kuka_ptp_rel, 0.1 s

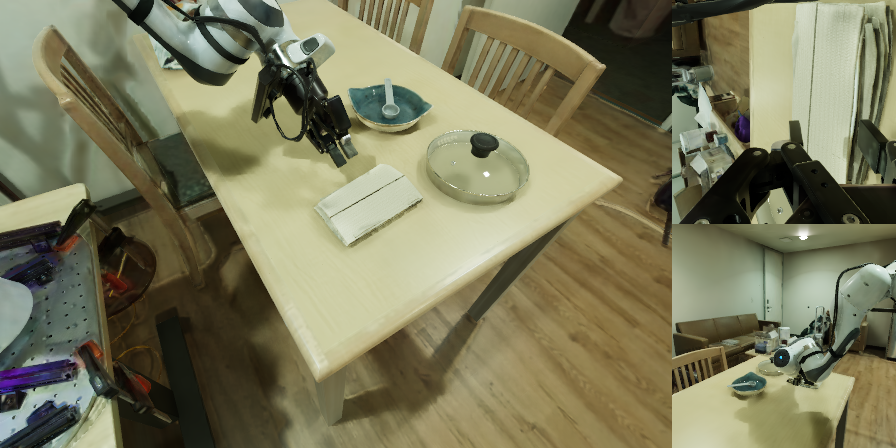R joints 44 42 -31 -107 -45 126 43, 622 -15 80, 14 -82 -56, -9 55 -83, 46. Camera 365 -423 486, 31 53 -79, 87 -50 0

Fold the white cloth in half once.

PTP_REL {A1 -1.71, A2 -3.24, A3 0.46, A4 -0.45, A5 2.30, A6 0.06, A7 -4.03}
GRIP(85.9)
